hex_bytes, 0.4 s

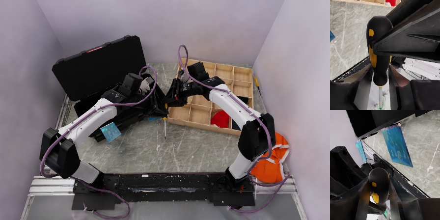R 12 736 484, -80 58 14, 59 81 0, 27. L 6 735 432, 79 58 20, 59 -81 3, 25. Camera 956, 1 86 52, 100 -1 0

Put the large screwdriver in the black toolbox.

80F80A7FE800800800FFF7FF80380480180680BFFF
